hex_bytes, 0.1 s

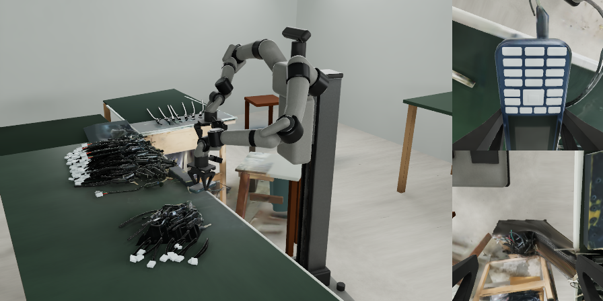R -68 668 1966, -1 100 -2, -93 -1 -36, 89. L -98 775 1709, -1 100 0, 77 0 -64, 48. Camera 829, 0 34 94, 100 0 0

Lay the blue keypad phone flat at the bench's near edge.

80080080080080080001F80080080080080080088E
